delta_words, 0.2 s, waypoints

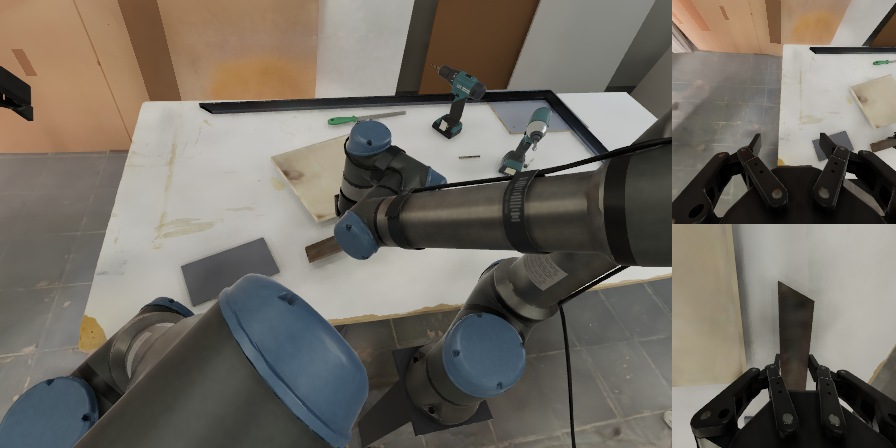R 95 695 495, 0 100 0, 46 0 -89, 45. L -452 337 414, -9 89 45, 98 -1 22, 88. Camera 748, 7 79 61, 100 -9 0

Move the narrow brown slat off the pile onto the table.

R down 15 near 4 close 40
